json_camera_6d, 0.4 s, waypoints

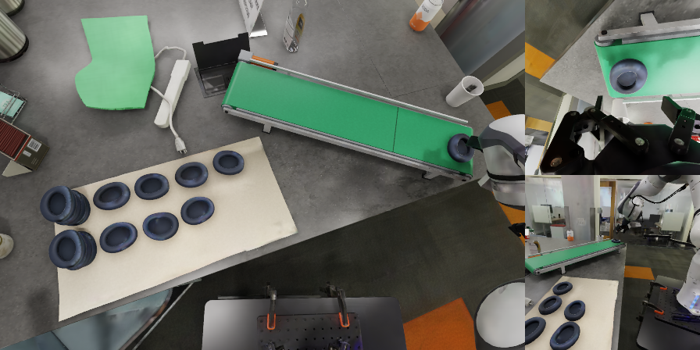R 627 -73 765, 14 -20 97, -91 -40 5, 88. Camera 818, 9 -32 -94
{"arm": {"position": [0.627, -0.073, 0.765], "rotation": [-0.378, 0.893, 0.246, -0.914, -0.401, 0.052], "gripper": 0.088}}

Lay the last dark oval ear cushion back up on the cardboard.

{"arm": {"position": [0.623, -0.069, 0.784], "rotation": [-0.373, 0.881, 0.291, -0.914, -0.402, 0.046], "gripper": 0.088}}
